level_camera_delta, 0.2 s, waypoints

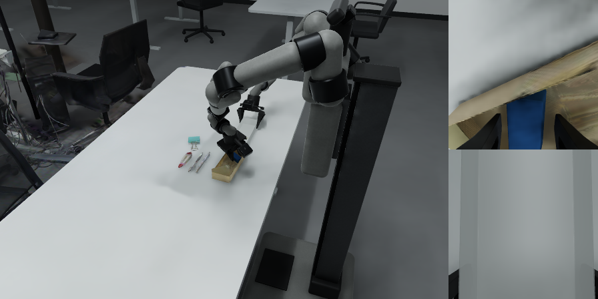R 110 850 1381, -17 87 -47, -94 0 33, 75. L 42 849 1140, 20 97 13, -80 24 -55, 38. Camera 870, 0 58 81, 100 0 0

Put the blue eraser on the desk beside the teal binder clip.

R500500500500500500493 L501502501501500500501
